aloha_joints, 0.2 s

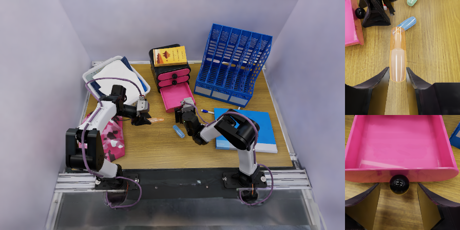R joints 48 115 43 54 32 9, 371 -18 37, 93 24 -27, 25 -97 2, 58. L joints -6 86 58 -49 61 76, 266 148 132, 2 -88 -47, -100 -2 0, 25. Camera -164 42 953, 48 -1 -87, -1 -100 0
[-0.096, 1.505, 1.015, -0.860, 1.071, 1.328, 0.30, 0.837, 2.009, 0.746, 0.948, 0.567, 0.155, 0.69]

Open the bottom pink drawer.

[-0.096, 1.505, 1.015, -0.860, 1.071, 1.328, 0.00, 0.845, 1.980, 0.721, 0.947, 0.576, 0.159, 0.73]
